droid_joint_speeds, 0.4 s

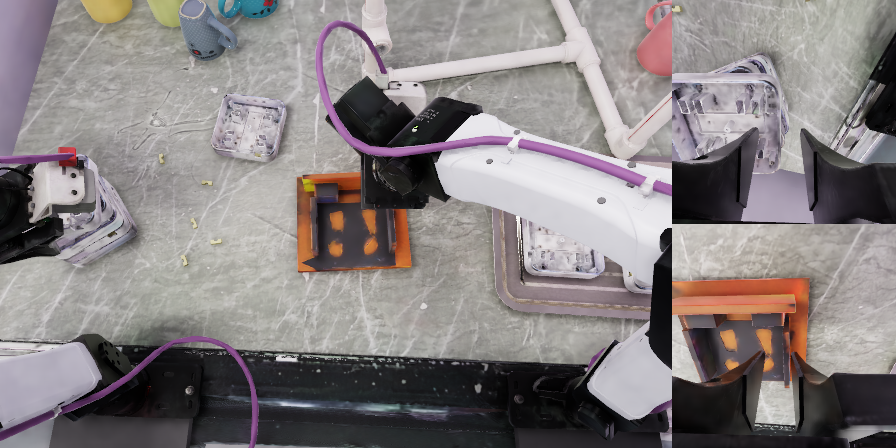R joints 48 104 72 -41 15 43, 267 -44 71, 39 4 -92, 4 -100 -3, 30. L joints 33 79 60 -78 20 108, 188 390 125, 11 -35 -93, -96 -27 -1, 46. Camera -2 7 706, 34 3 -94, 3 -100 -2

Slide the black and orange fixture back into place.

[0.00, 0.04, -0.07, 0.11, -0.01, -0.02, 0.65, 0.00, 0.00, 0.00, 0.00, 0.00, 0.00, 0.46]
